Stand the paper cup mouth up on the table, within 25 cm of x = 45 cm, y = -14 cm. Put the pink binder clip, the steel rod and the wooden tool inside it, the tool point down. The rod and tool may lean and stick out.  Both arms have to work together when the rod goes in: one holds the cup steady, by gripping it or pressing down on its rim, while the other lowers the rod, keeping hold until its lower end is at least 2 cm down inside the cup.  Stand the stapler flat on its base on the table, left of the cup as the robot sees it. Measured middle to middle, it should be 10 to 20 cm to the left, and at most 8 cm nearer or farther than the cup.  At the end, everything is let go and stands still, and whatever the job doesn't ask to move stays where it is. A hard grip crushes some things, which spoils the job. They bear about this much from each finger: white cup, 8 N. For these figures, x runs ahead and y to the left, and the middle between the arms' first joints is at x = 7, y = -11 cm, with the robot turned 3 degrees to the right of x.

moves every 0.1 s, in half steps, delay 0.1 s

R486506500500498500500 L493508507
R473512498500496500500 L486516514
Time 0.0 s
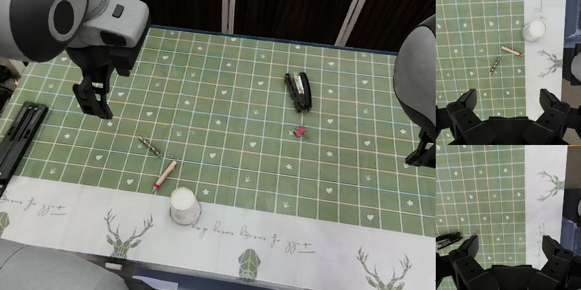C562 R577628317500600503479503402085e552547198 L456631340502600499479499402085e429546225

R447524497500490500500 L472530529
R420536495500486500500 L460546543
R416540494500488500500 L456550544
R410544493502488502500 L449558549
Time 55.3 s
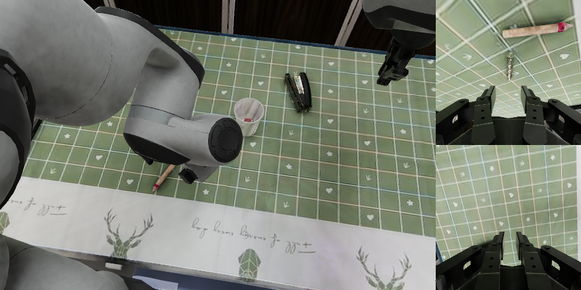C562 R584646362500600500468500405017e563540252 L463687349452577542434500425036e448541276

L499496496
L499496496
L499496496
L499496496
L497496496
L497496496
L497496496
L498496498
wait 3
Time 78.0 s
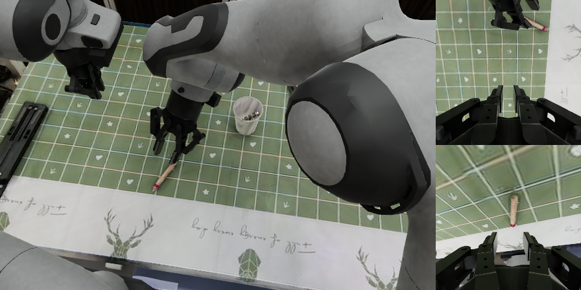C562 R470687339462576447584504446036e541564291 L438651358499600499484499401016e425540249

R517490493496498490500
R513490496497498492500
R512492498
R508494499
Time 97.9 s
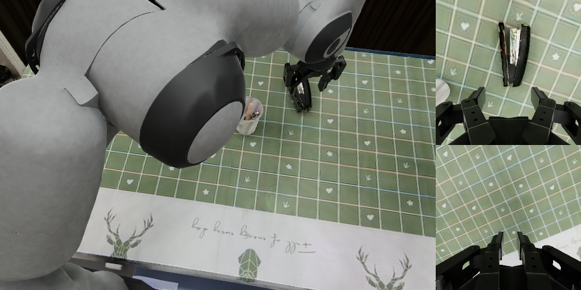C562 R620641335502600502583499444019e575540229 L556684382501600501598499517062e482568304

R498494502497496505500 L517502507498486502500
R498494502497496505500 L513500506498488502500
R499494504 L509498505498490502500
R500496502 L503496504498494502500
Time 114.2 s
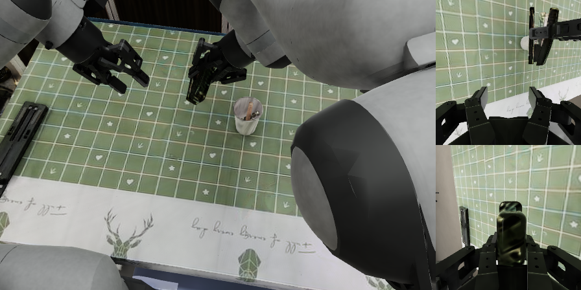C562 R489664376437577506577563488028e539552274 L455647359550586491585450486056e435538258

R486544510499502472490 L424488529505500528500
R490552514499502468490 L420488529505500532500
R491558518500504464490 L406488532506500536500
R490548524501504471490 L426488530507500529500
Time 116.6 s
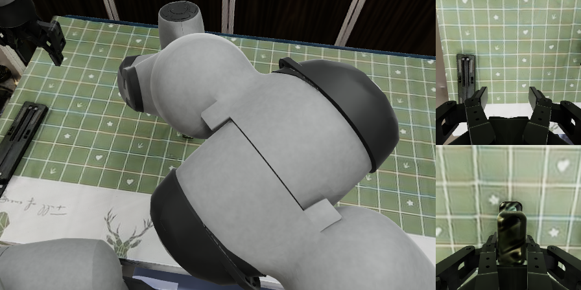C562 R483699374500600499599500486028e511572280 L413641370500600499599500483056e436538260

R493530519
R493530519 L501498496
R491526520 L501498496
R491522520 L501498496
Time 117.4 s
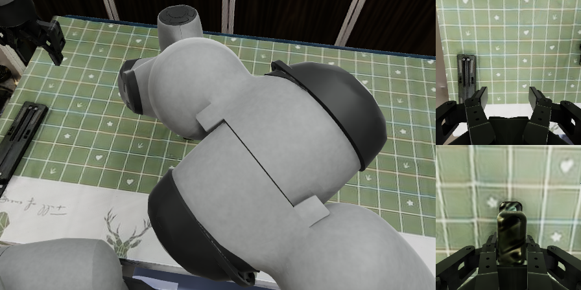C562 R483702375501600499599499486028e510575281 L412641370500600499599500483056e436538260

R495510509 L501498496
R497508505 L501498496
R500508500 L501498496
R502508498 L501498496
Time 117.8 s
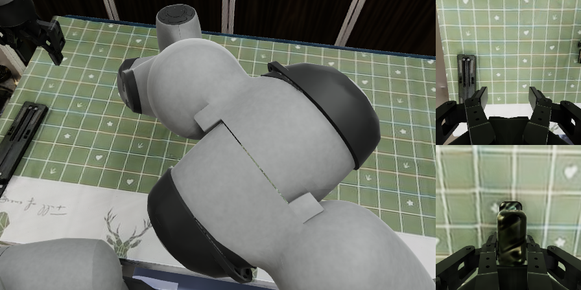C562 R482702377500600500599500485028e510576282 L412641371500600500599500483056e436538260

R501508496 L501500496
R501508496 L501502494
R501508496 L501502494
R501508496 L501502496
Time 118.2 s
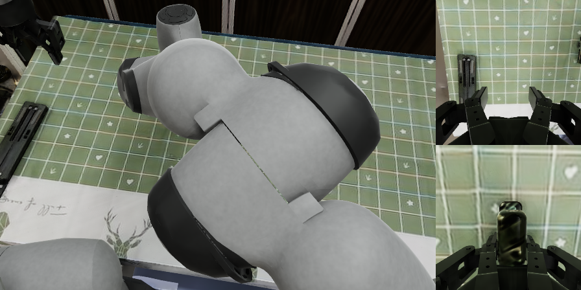C562 R482702377500600500599500485028e510576282 L413641370500600500599500483056e436538259

R501508496
R501508496
R501502496
R501498496
R501498496
R501498496
R501498496500500500532
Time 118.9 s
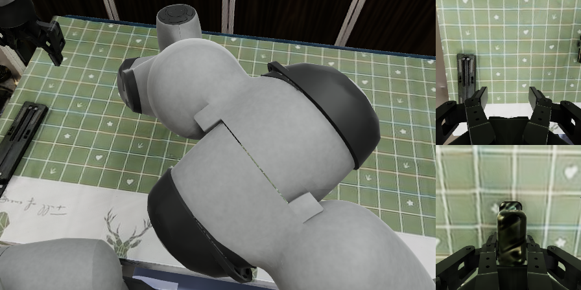C562 R482702377500600500599500485028e510576282 L413641370500600500599500483056e436538259

R501498496500500500532
R501498496500500500532
R501496496500500500523
R501492496500500500513
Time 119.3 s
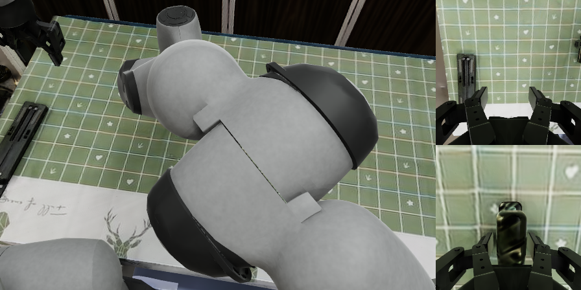C562 R483703377501600500599499485056e510576282 L413641370500600500599500483056e436538259

R499490496
R499490496
R499490496
R499490496
R501492496
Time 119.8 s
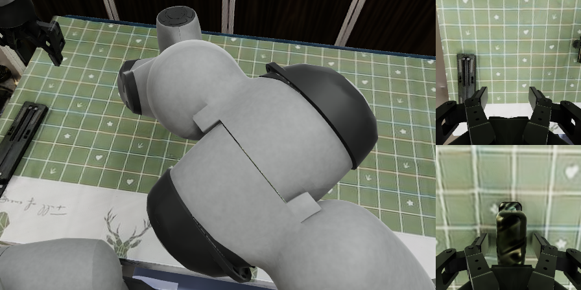C562 R482703377500600500599500485060e510576282 L413641370500600500599500484056e436538259

R501494496
R503496493
R505498493
R505488493
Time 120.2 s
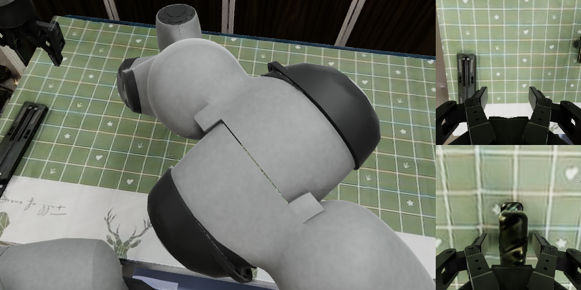C562 R482702377500600500599500485060e510576281 L413641370500600500599500484056e436538259

R505478493
R503450495
R503424495
R505398491
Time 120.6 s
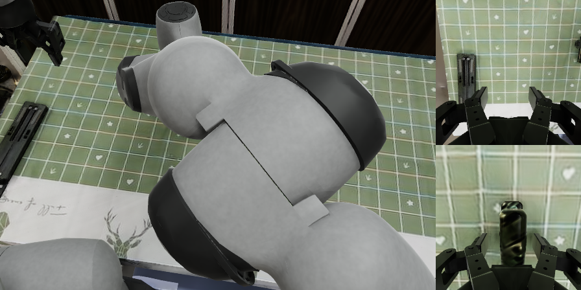C562 R482698377499600501599501485060e511573280 L413641370500600500599500484056e436538259

R505382483
R505370469
R505366455
R504368440
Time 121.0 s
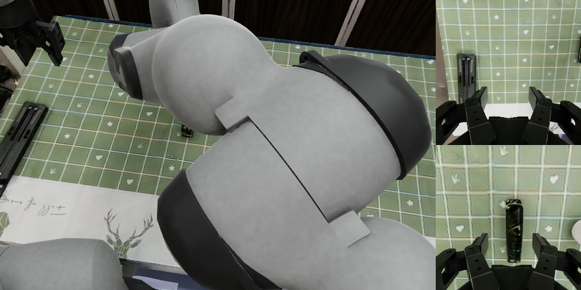C562 R481680376499600502599501485060e516564274 L413641370500600500599500484056e436538259

R505372434
R506398440
R510422450
R513456467
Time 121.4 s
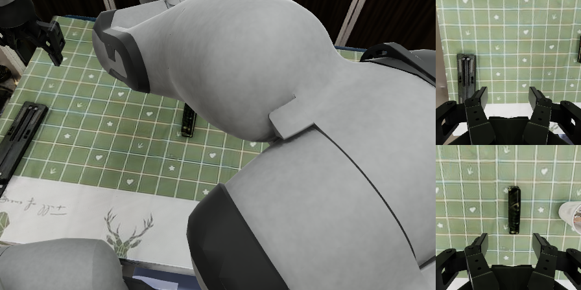C562 R479663369498600501599502485060e523555267 L413641370500600500599500483056e436538259

R515482481
R517496491497500494500
R516502497499500494500
R514500500499500494500
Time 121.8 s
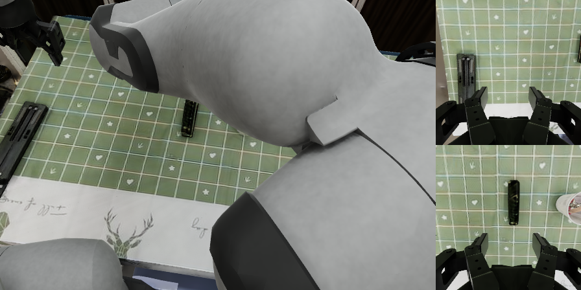C562 R480661366498600500599502485060e525553265 L413641370500600500599500483056e436538259

R511498502
R504496501
R500496502
R498496502
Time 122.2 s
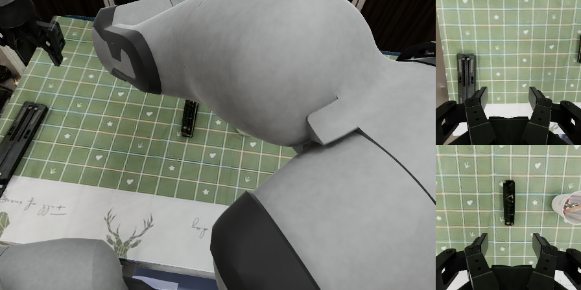C562 R481661366500600500599500485060e525553265 L413641370500600500599500483056e436538259

R496496503
R496496503
R498496502
hold
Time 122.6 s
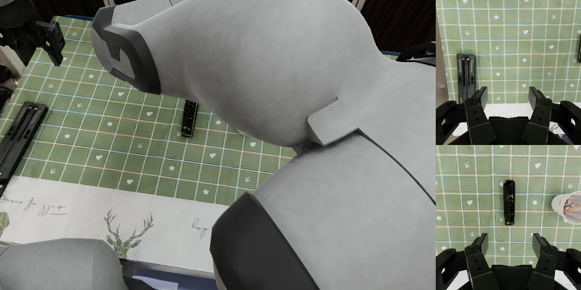C562 R481661366500600500599500485060e525553265 L413641370500600500599500483056e436538259

hold
hold
hold
hold
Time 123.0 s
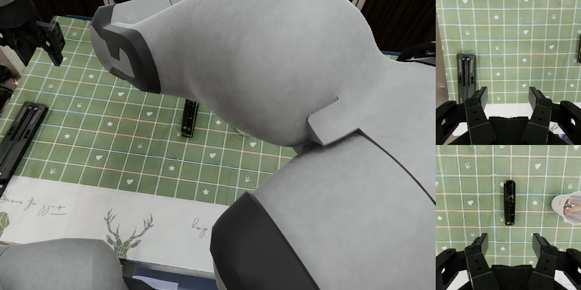C562 R481661366500600500599500485060e525553265 L413641370500600500599500483056e436538259

hold
hold
hold
hold
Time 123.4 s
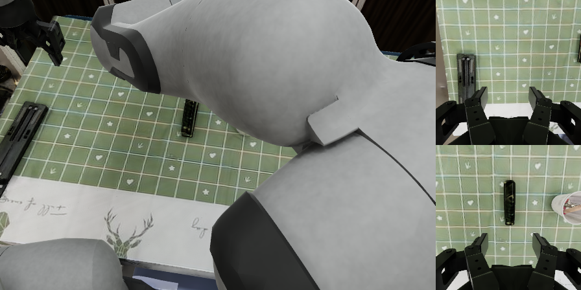C562 R481661366500600500599500485060e525553265 L413641370500600500599500483056e436538259

hold
hold
hold
hold
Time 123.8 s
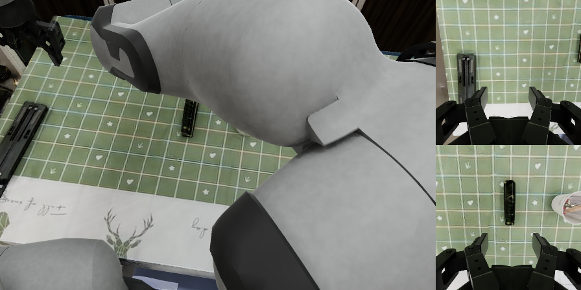C562 R481661366500600500599500485060e525553265 L413641370500600500599500483056e436538259

done
